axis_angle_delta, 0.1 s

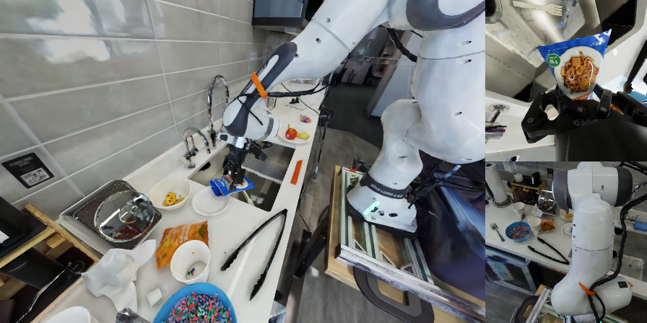R 520 215 50, 7 39 -92, -81 56 18, 83. Camera 272 607 524, 34 -72 -61, -88 -47 5

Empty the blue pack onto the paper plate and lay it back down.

position: -0.5 0.0 0.9; rotation: 0.34 0.89 0.29 1.5; gripper: 8.3
